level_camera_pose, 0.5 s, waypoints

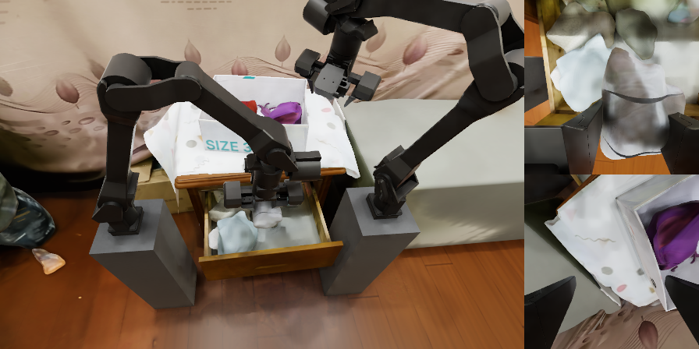R 172 381 578, 2 97 26, -87 -11 48, 85. L -1 578 375, -10 99 10, 99 9 13, 36. Camera 810, 0 77 64, 100 -1 0
R543595394502597526413489548085 L500644344490599510599509513036

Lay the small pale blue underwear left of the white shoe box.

R535605370481590539402484488086 L473620348504599510600495506000
